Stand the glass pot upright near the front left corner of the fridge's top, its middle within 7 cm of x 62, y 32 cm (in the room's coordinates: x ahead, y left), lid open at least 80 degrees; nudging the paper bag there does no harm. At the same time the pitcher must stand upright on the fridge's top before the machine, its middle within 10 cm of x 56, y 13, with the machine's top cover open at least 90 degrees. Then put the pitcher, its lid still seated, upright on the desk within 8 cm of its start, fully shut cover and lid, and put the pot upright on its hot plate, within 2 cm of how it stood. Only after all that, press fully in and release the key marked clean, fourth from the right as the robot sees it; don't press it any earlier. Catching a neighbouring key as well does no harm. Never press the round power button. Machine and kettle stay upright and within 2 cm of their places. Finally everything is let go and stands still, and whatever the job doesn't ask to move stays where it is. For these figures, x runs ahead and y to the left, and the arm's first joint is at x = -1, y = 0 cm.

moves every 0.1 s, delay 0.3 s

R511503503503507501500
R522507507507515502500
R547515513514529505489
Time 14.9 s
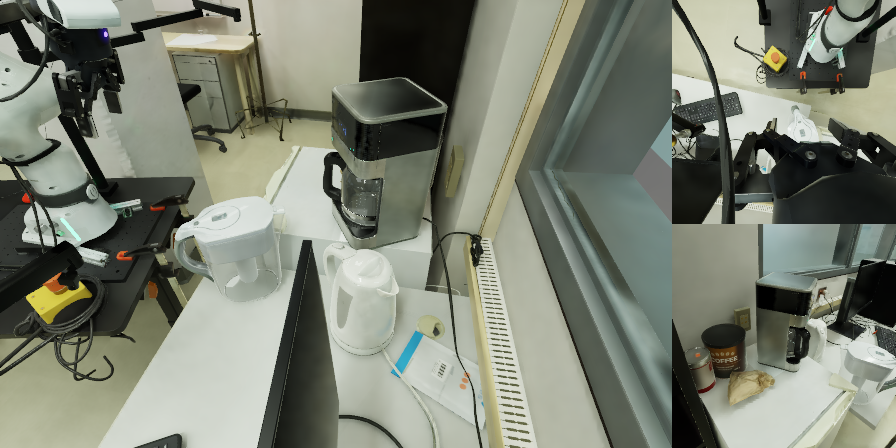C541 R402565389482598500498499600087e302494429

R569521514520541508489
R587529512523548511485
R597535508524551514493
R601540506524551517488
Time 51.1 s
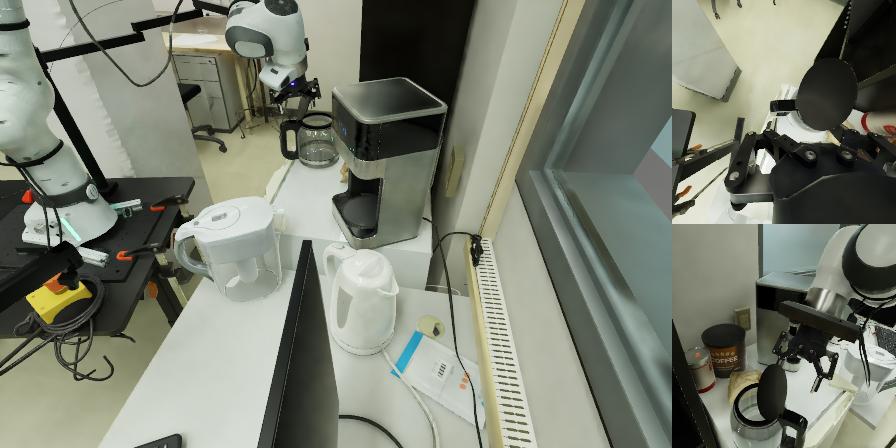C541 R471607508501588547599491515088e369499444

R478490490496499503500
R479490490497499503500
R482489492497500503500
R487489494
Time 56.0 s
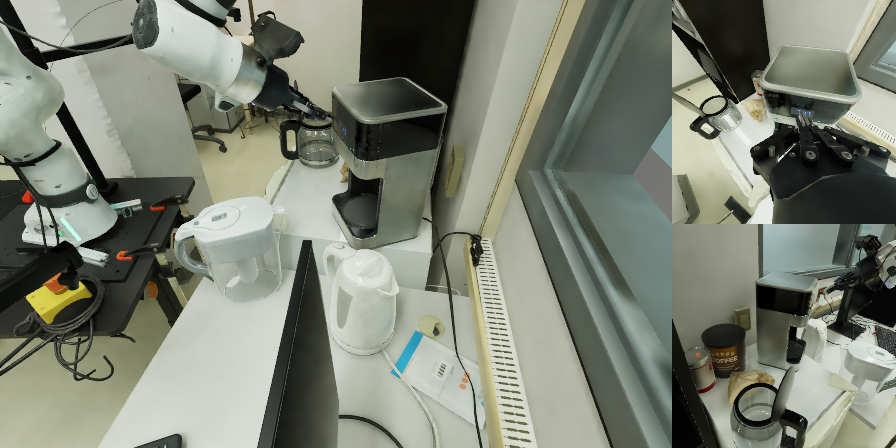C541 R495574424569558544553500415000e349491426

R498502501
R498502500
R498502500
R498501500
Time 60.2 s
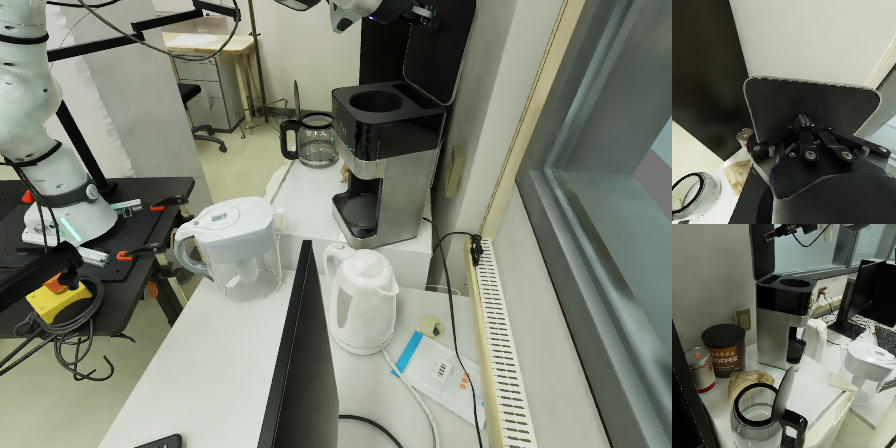C541 R551536444579541546550498414000e385509433

R503502498
R502503497
R502502498
hold
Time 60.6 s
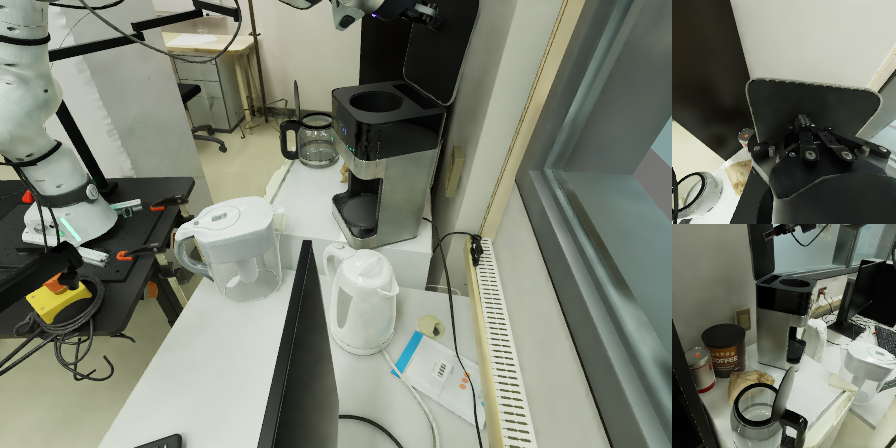C541 R551536445578542547552499414000e386510432

hold
hold
hold
hold
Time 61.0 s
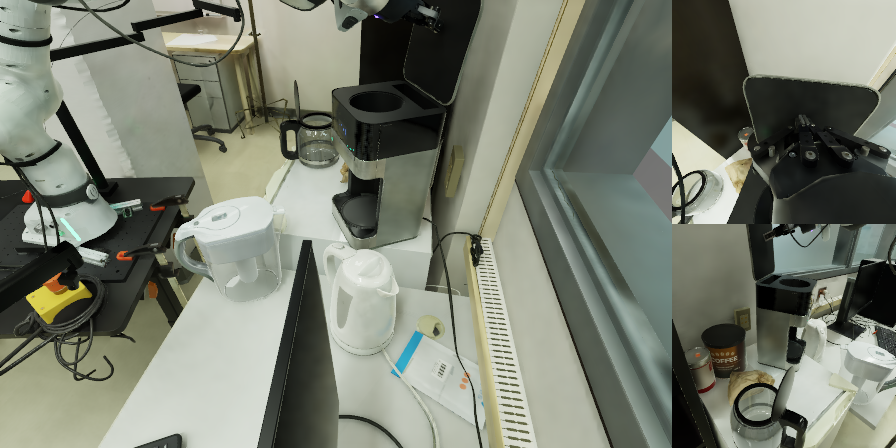C541 R552537444577543547552500415000e387511432

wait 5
R488495494
R478489488
R456481479498497501500
R436476472495493502500
R417482475486481506514
R405491482478470508500
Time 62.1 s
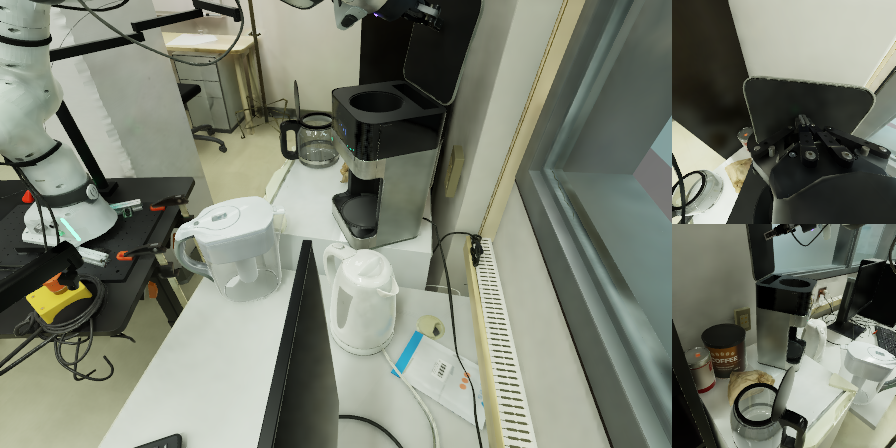C541 R550535442578543547552500414000e384508431

R402503491474462510500
R405511497473458510494
R411518502473455509494
R417522505474453509500
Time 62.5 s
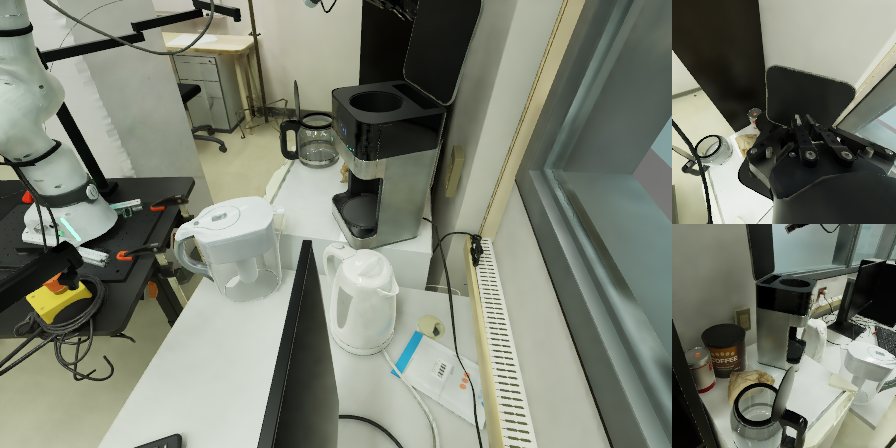C541 R524530434557561556575489435013e373500427

R423524506476451508505
R427524506478450508500
R430527506480449508505
R434529508482448508500
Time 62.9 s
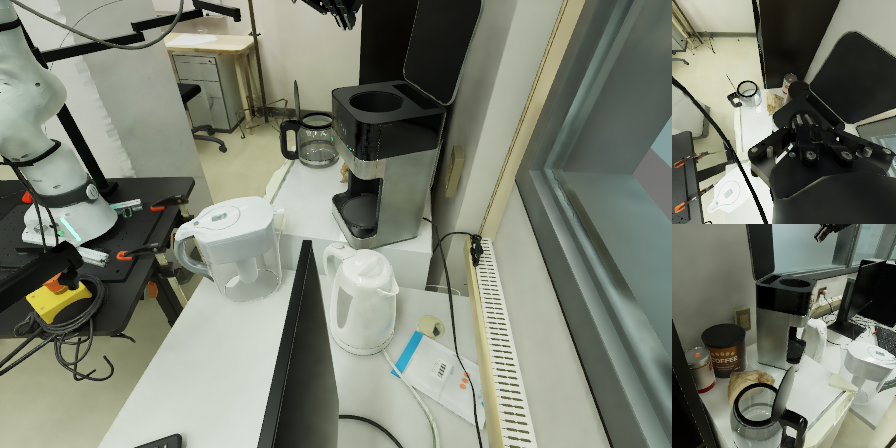C541 R500536435525579556596488474009e368498425

R437533510484447509505
R439536511485447510500
R440540511486446511500
R440542510488446512500
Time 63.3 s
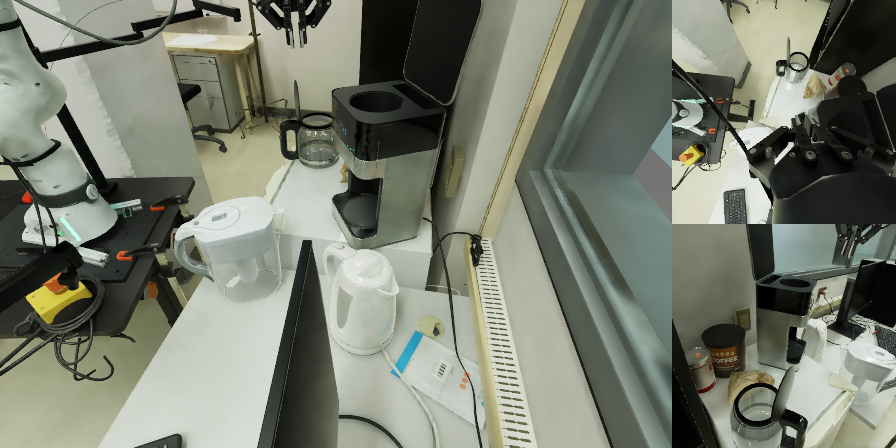C541 R476545435489590542597500525015e368498426

R439546509490445513505
R438548508491445515505
R436549506492445516506
R434550504493445517500
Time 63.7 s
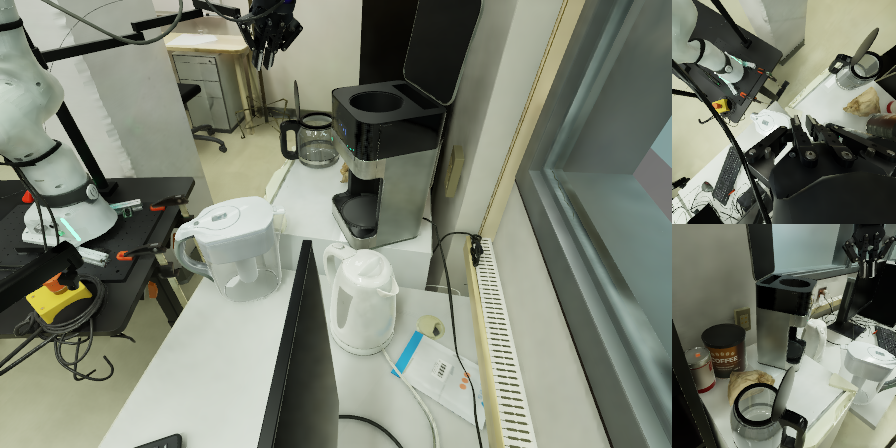C541 R459557437461591513570521568019e368498431

R435551501494446519500
R437553498495446519500
R442557495496446519505
R445560492496446520505
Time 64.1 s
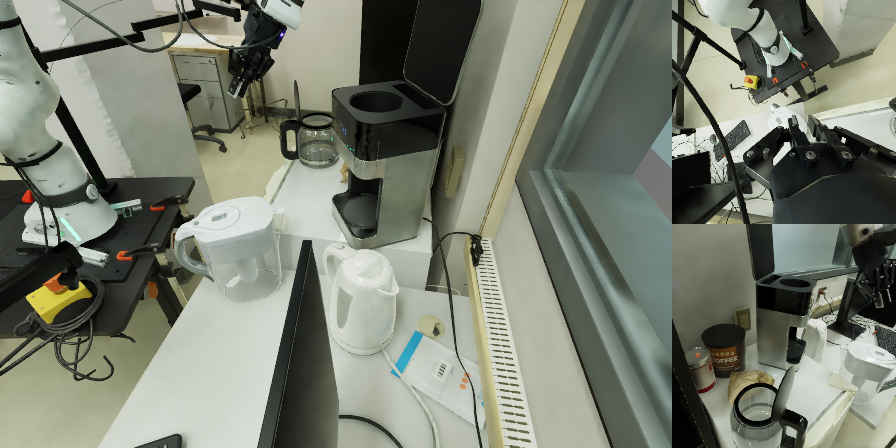C541 R442572438445580478522540589025e366497436

R448562489496446521505
R451563486496446523500
R455565483496446524505
R457565480496447525500
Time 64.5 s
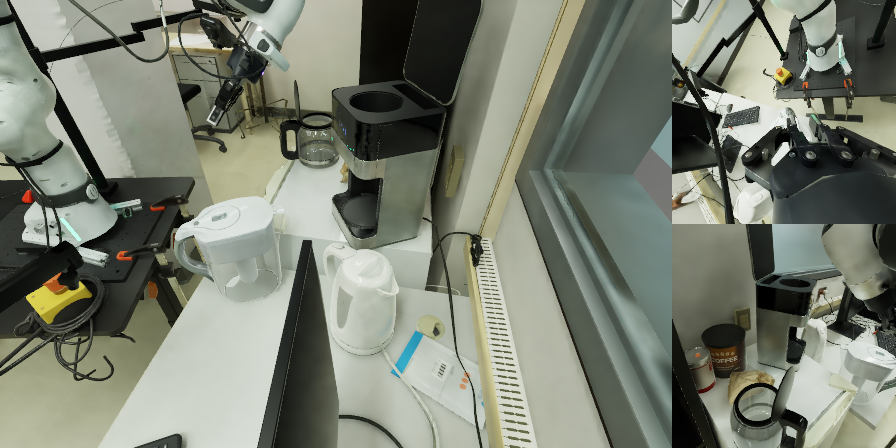C541 R427588436448564443467546582030e361495440

R461566476496448527500
R463566474495448528500
R468568471494449529500
R470571470493450530500
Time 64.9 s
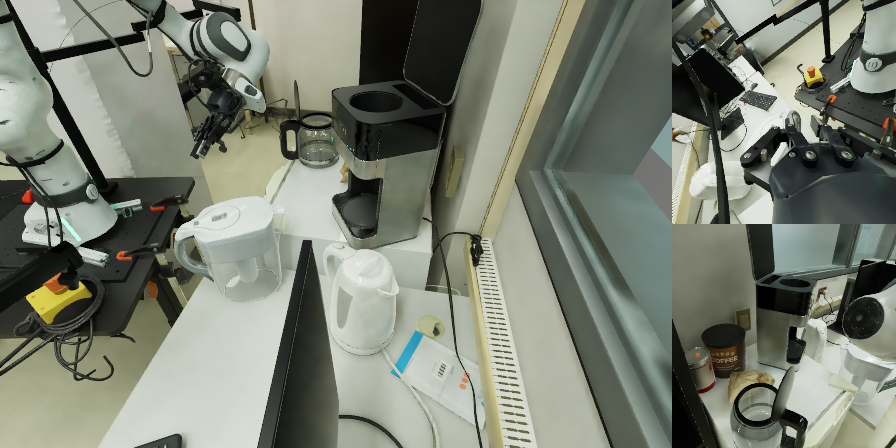C541 R415607430470547417422538550035e359495444

R476569466493455529506
R480567463493460527506
R487551466496474520500
R492538470500486514500
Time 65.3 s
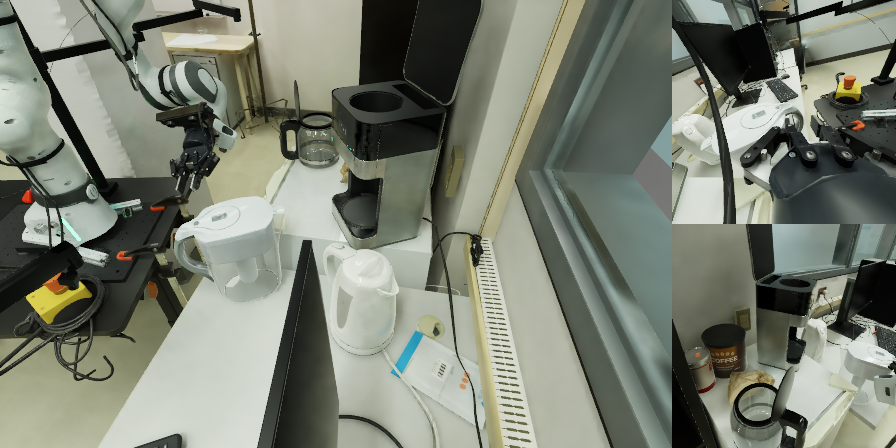C541 R408625419504533406402518502036e362497447

R496523482502495508500
R498515491504499505500
R496510498504500504500
R495509502504500504500
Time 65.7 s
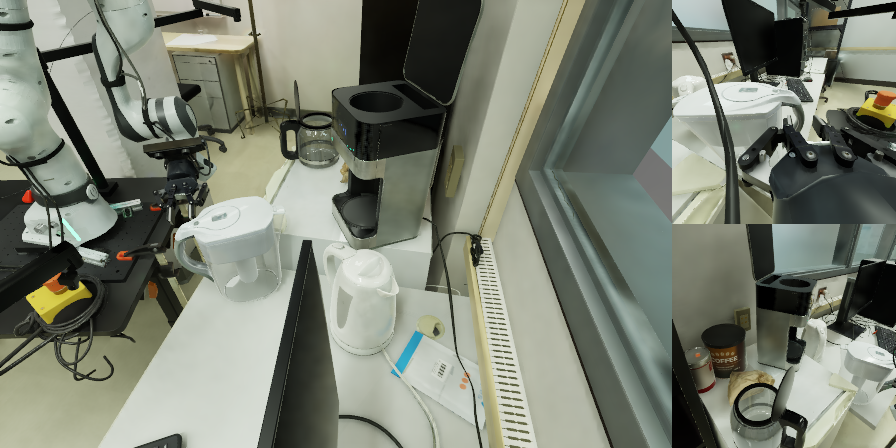C541 R406636409521529406402503479041e369501450

R495509503504499504500
R495509503504499504500
R495507501503500503500
R496504499502500503500
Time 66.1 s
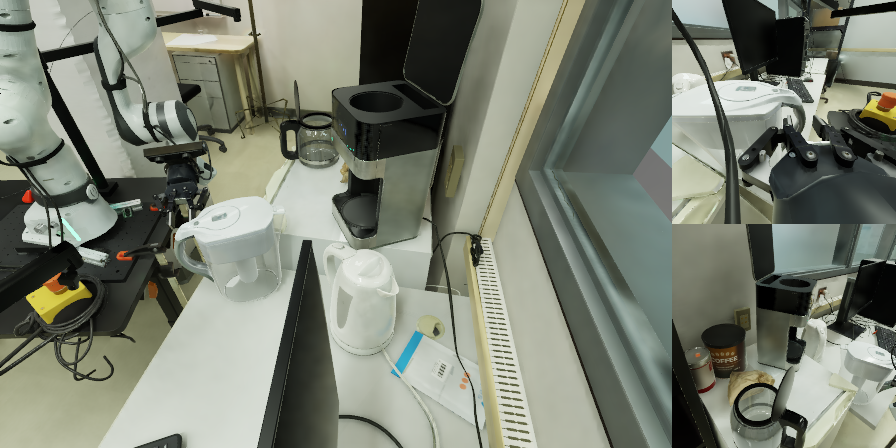C541 R407637409520529407402502479041e370501449

R497502499
hold
hold
R501498499
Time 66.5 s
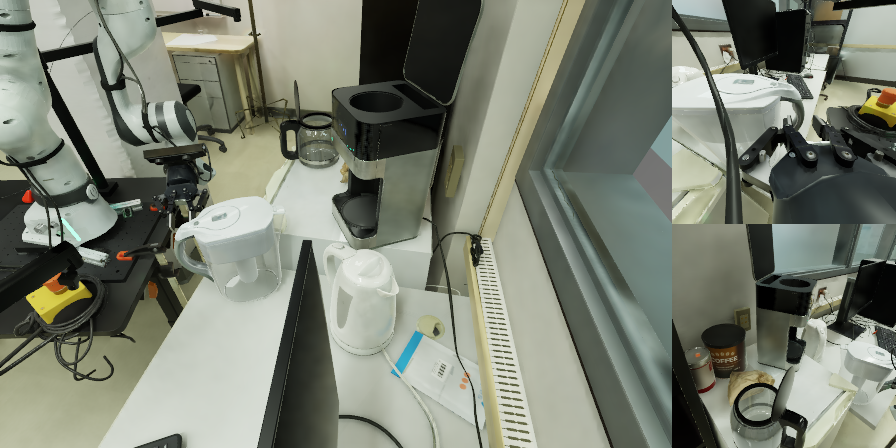C541 R405639409520532408402500479041e370501449

R501498500
R501498500
R501498500
R501498500
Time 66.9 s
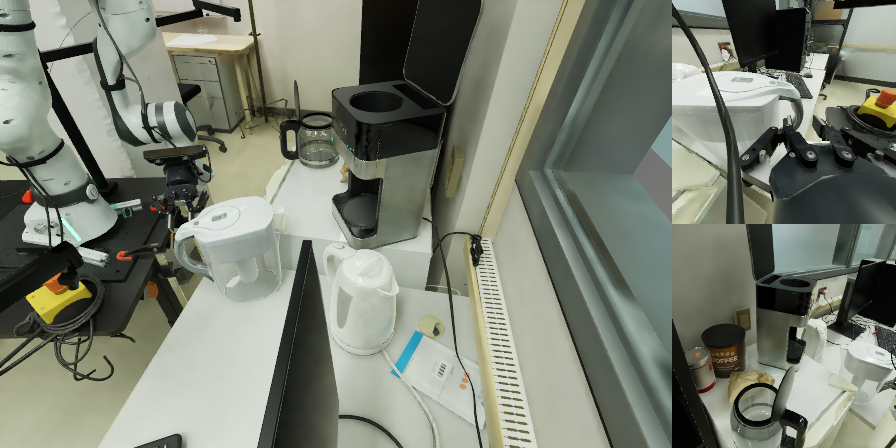C541 R405639409520533408402500479041e370501449

hold
hold
hold
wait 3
R501504493
